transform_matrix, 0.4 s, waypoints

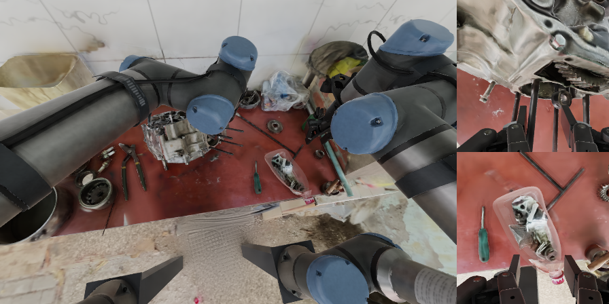R 371 -378 260, -1 0 -100, -13 -99 0, 46. L 476 -73 194, 7 12 -99, 83 -56 -1, 37. Camera 146 -24 697, 44 -14 -89, -15 -99 8
right matrix: 0.992 -0.128 -0.006 0.371 -0.128 -0.992 0.001 -0.378 -0.006 0.000 -1.000 0.260; gripper: 0.046
left matrix: 0.554 0.830 0.070 0.476 0.821 -0.558 0.121 -0.073 0.140 -0.009 -0.990 0.194; gripper: 0.037

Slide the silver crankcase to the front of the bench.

right matrix: 0.992 -0.128 -0.005 0.371 -0.128 -0.992 0.001 -0.378 -0.005 0.000 -1.000 0.260
left matrix: 0.506 0.860 0.068 0.483 0.851 -0.511 0.120 -0.084 0.138 -0.003 -0.990 0.195
